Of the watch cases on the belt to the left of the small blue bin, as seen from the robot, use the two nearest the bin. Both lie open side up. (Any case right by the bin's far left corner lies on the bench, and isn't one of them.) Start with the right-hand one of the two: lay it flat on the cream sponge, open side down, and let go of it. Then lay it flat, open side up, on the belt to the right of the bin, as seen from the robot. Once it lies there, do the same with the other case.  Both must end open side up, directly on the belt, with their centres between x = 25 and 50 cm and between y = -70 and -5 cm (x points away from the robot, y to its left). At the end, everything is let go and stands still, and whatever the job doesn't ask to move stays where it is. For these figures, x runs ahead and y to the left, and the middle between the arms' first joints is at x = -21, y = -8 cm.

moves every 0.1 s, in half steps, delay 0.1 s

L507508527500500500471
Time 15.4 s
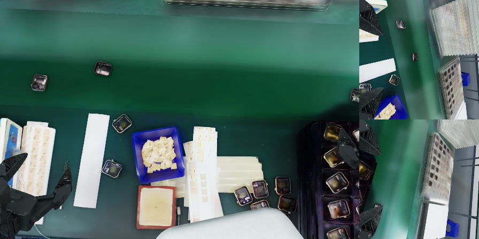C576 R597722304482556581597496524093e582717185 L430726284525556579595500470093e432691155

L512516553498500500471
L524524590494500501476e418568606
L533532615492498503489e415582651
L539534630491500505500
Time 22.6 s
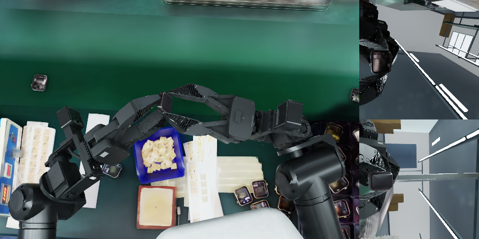C576 R492691303405474516516501599037e581720212 L493692305578469553459409507045e429716195

R498500496500498500490 L504502498500502500514
R498500496500500500490 L502502498500502500514
R506498495e535492504 L489496489
R515496492e547490503 L470488485502500502496
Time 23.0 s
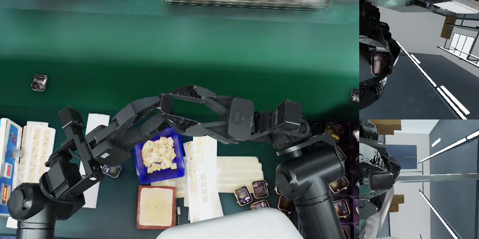C576 R492691302405473516516502599037e583719211 L493692304579469552459409508057e426715195

R518510478 L461496462516506514493e445474494
R514516468 L460504446527514527494e434470506
R509536457499496492490 L462516446535518538500
R504546449500494484490e539488467 L464518450541518544500
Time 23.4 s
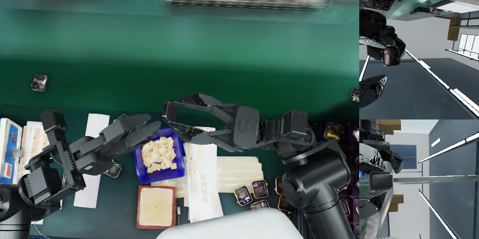C576 R495694297404475515515501599037e591717208 L487694292589476539476403495050e418711196

R497556442501492472490 L465516456543520543500
R491564439500492464490 L465516458545520541500e462482537
R489564439501490460490 L465520460545520541500e469484530
R485564437501488460490 L469522455545522543500
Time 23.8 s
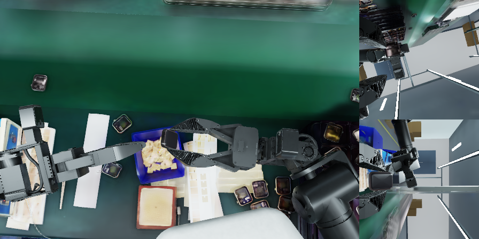C576 R493708285400500509509498600036e600714205 L481701282598497519504406467050e411708200

R485562441501488460490 L471522459547522543500
R483562444502488462490 L475526455547524545500e428434468
R484564446504488461490 L476534450548526547500e408404450
R482566446502488462490 L479548442542530548500
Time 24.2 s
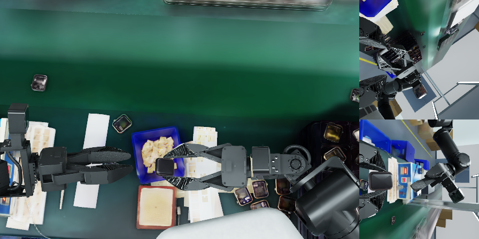C576 R490723273404529501500496600036e606710208 L475707275597524509524427436050e402699197

R482564448502488462490 L480550448539528546500
R482566450504486461490 L481548454541528544500
R483568454504486461490 L481550456541528544500
R481568454502486462490e466510558 L481552458539528544500
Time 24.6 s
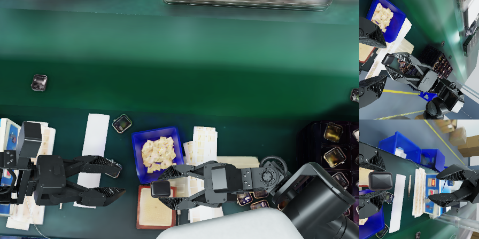C576 R488738264417556494491497600036e605710216 L470719268584554506531461413050e393684187

R479566458502486464490e457512559 L481554460537528542500
R480568462502488466490 L482556462539528542500
R487566471501490476490 L477576460530522533500
R490558479500492484490 L473592457517516522500
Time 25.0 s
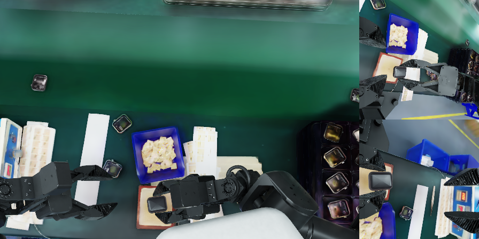C576 R484754256435575488482500598036e599712226 L463734263564575514521500402050e392673177

R499550490501498490490 L474588463503508510500
R498540496 L481572472
R502524498 L490540485
R504512498 L499514488
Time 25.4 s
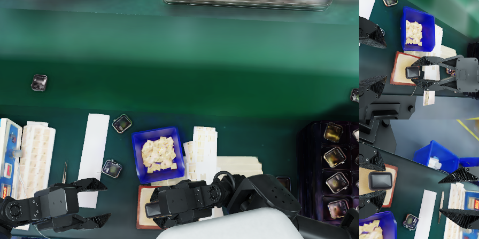C576 R484760255437577488481500598036e597712227 L459745259562577513520501402050e393670172

L505500493
L504500496
L504500496
L504500496
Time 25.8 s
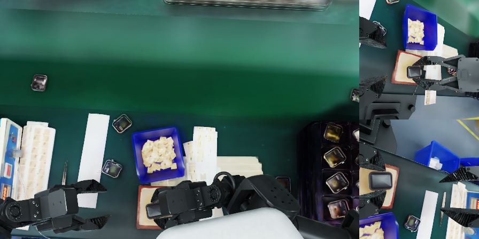C576 R484760255437577488481500598036e597712227 L459745259563577513519501402050e393669173

L504500496
hold
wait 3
R498516502
R494532505
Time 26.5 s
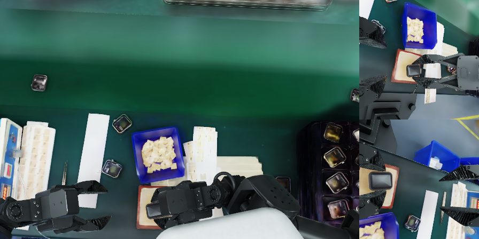C576 R484761255437577489482499598036e597712226 L460745259563577512518500402050e392669173

R496534502
R496524498
R498518496
R498514496
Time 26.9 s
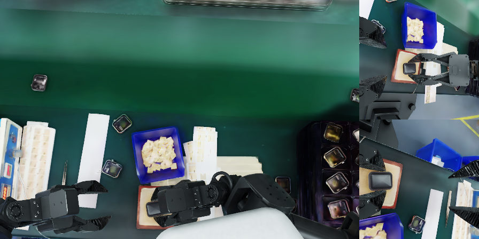C576 R483767256437577489482499598036e597713225 L460745259563577512518500402050e392669173

R498508496498500500514
R500502498498500500511
R498498498498500500509
hold
